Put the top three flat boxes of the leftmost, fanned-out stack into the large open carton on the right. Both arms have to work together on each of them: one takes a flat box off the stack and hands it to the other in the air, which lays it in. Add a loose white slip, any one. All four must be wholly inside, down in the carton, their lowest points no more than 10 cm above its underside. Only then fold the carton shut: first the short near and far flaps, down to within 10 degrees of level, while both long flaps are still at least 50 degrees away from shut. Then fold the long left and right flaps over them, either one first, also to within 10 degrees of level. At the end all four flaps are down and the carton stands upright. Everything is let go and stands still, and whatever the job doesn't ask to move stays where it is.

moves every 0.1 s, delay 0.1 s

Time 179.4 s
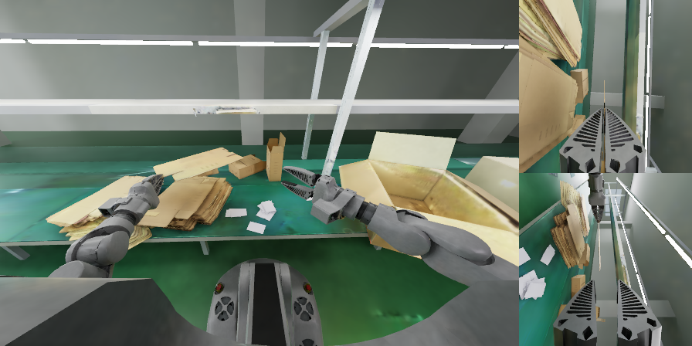C531 R524572367429500571501400501052e621575230 L399586387488502599496400501003e415589217 E500530

L537489511501511501497
L537489511501511501497
L536492511501510501497
L536492510501510501497
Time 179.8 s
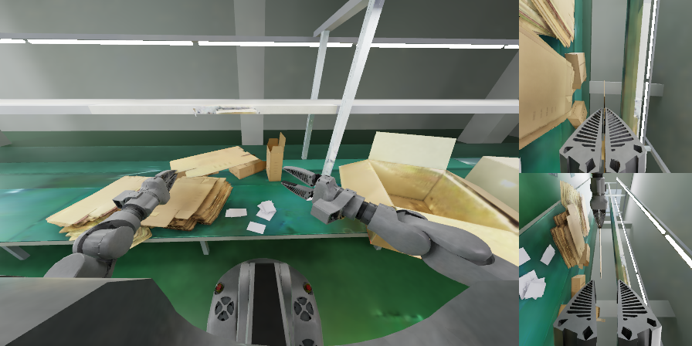C531 R524572367429500571501400501052e621575230 L413583392502500600496400501003e411587221 E500530

L535492510501510501497
L535492510501510501497
L535492511500510501497
L536492511500510502497
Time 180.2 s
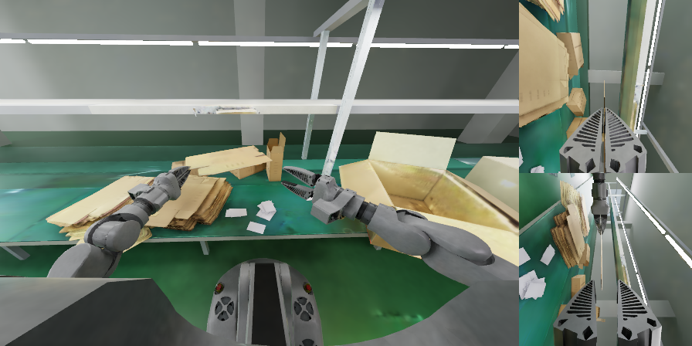C531 R524572367429500571501400501052e621575230 L427581395516500599497400501003e408587226 E500530

L536491510501510502497
L535491510501511501497
L534491510501511501497
L534491511501510501497
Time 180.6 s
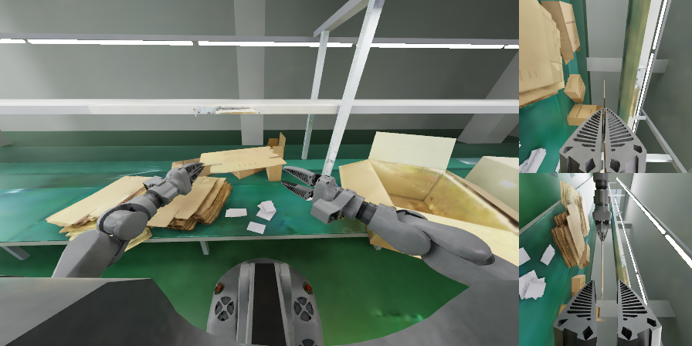C531 R524572367429500571501400501052e621575230 L441578399531500595498400501003e404586234 E500530

L535491510501510501497
L533490510501509501497
L529491509501508501497
L521493507501506501497
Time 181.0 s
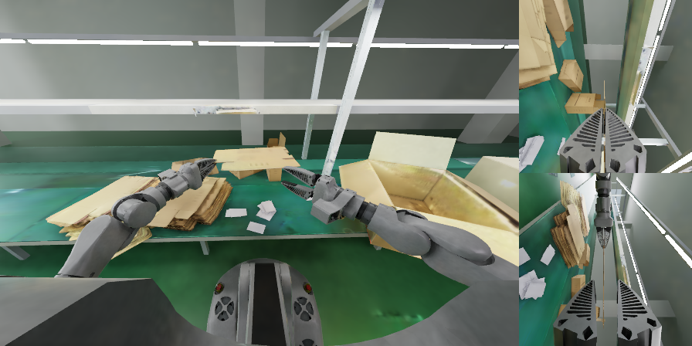C531 R524572367429500571501400501052e621575230 L454575403543500590499400500003e402585242 E500530

L517494505501505501497
L516495504501505501497
L514496504500504500497
L512497503500503500497
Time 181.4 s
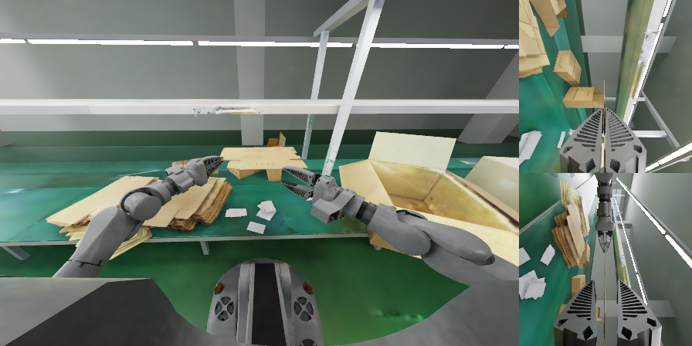C531 R524572367429500571501400501052e621575230 L460574405548500587499400500003e401584247 E500530

L510497502501503501497
L508497502
L508497502500502500497
L508498502
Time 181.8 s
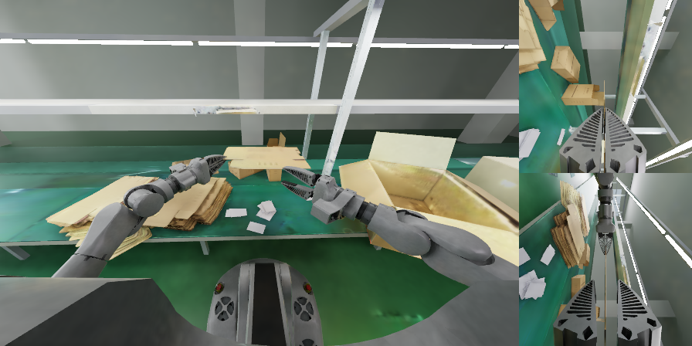C531 R524572367429500571501400501052e621575230 L463573406551500586500400500003e401583250 E500530

L508498502501502500497
L507498501501502500497
L504498500
L503498500
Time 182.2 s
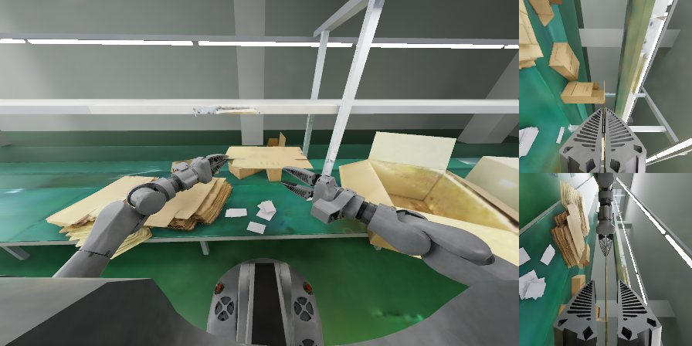C531 R524572367429500571501400501052e621575230 L465573406553499585500400500003e401583252 E500530

L502499500
L502500500
L502500500
L503499499
L502499500
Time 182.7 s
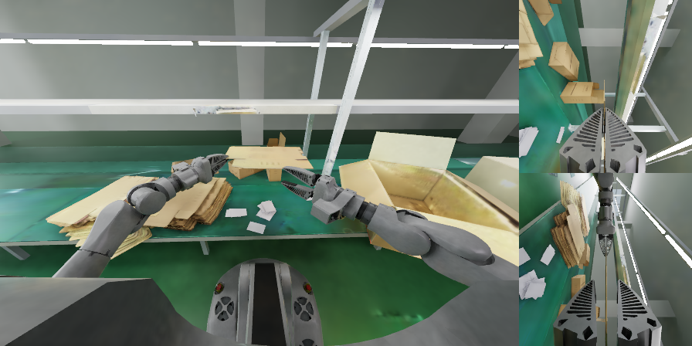C531 R524572367429500571501400501052e621575230 L465573406553499585500400500003e401583252 E500530

hold
hold
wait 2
R496500504
R493500507
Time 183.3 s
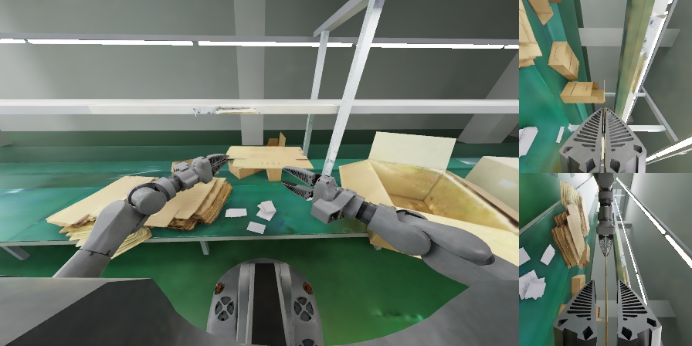C531 R523573367429500570501400501052e621575231 L465573406553499585499400499003e401583252 E500530

R489498517501500500494
R484498523501500500494
R483494529502501499495
R484492529
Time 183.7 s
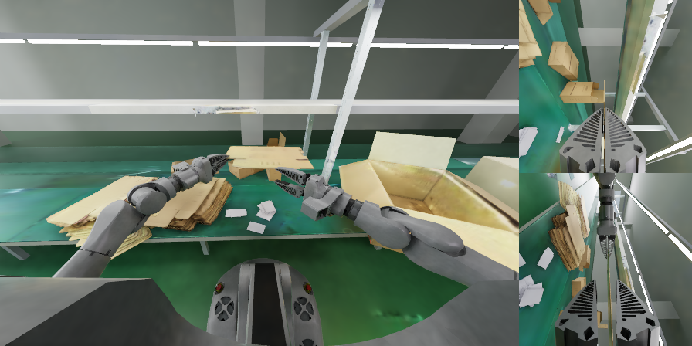C531 R515575373428501570501400502045e619578238 L465573406553499585500400499003e401583252 E500530

R492490521
R494492517502501500493
R491498516501501500493
R492496516
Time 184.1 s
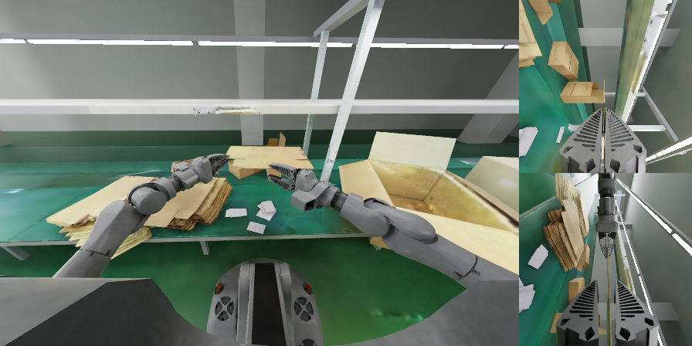C531 R510574379429500570500400501036e616582246 L465573406553499585500400499003e401583252 E500530

R496495512
R497496510500501500492
R496499509500501500492
R496498509
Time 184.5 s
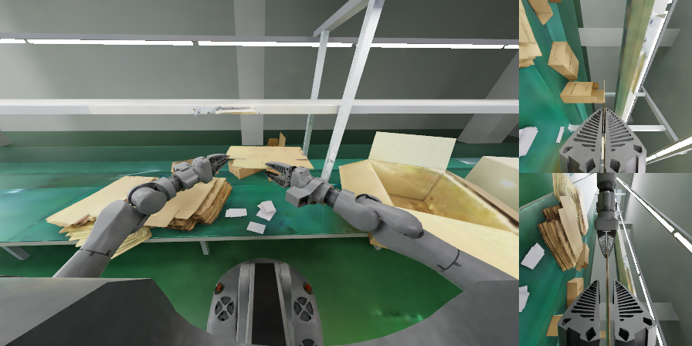C531 R508573382429500570501400501028e614585250 L465573406553499585500400499003e401583252 E500530

R497499509
R498498508
R499499506
R499499506
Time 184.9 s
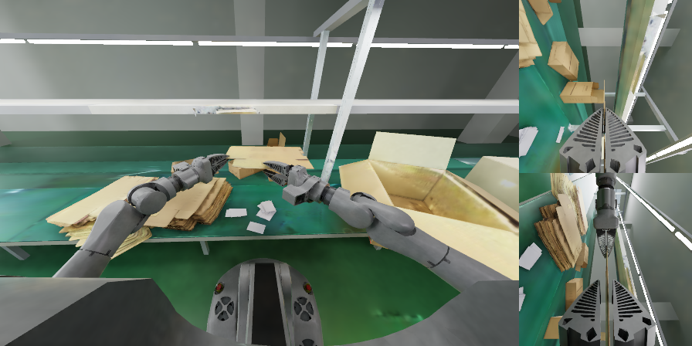C531 R506572384429500570501400501028e612586252 L465573406553499585500400499003e401583252 E500530

R498500507
R499499506
R500499504500500500472
R501500503500500500472
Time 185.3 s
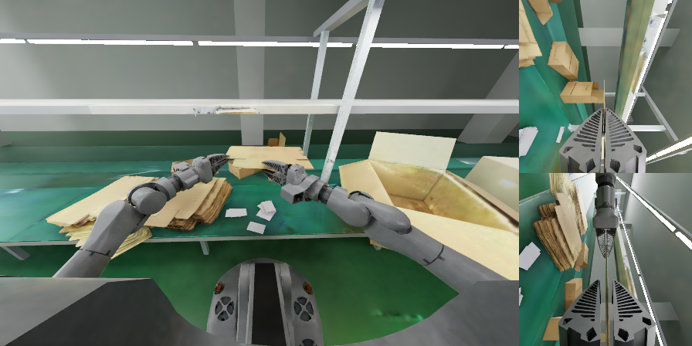C531 R506572385429500571501400500008e611587253 L465573406553499585500400499003e401583252 E500530

R500500501500500500492
R500500501500500500495
R500500501500500500495
R499500501500500500495
R500500500
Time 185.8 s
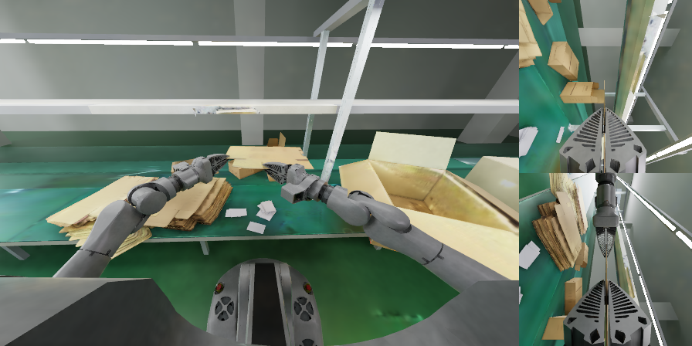C531 R506572386429500570501400500005e611587254 L465573406553499585500400499003e401583252 E500530

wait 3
L500500500500500500514
L500500500500500500506
hold
hold
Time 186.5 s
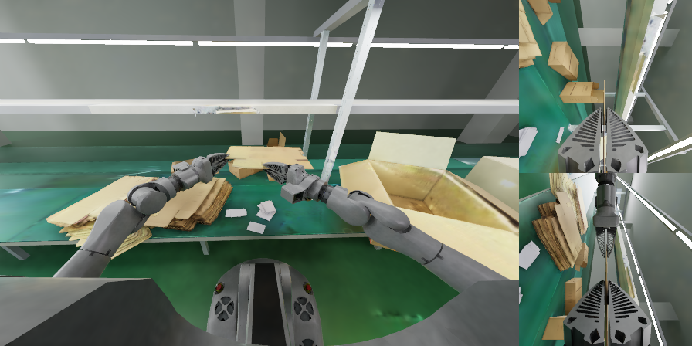C531 R506572386429500570501400500005e611587254 L465573406553499585500400499009e401583252 E500530

hold
hold
hold
L499500498500500500515
L498500497500500500515
